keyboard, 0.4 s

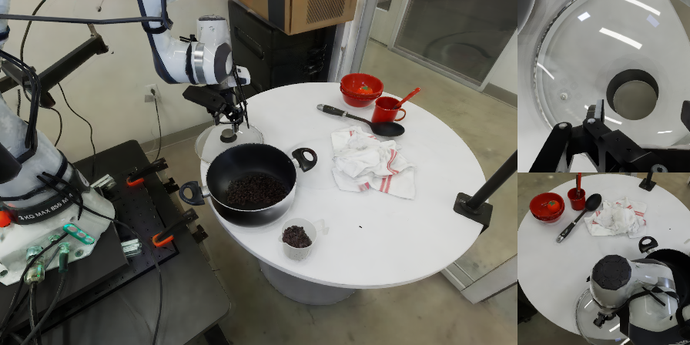R -132 563 722, -2 100 0, -82 -2 57, 75. Camera 634, -3 74 67, 100 4 0

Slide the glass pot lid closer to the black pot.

> r59
